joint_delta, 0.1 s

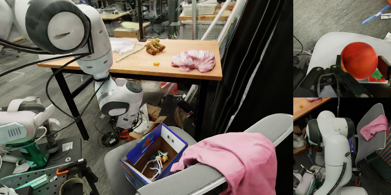R joints 21 50 16 -119 26 164 77, 385 358 -242, -22 25 -94, 93 34 -13, 62. Camera 370 -303 424, 19 80 -57, 96 -28 -7

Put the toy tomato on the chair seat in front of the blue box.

R501569495552487514475460
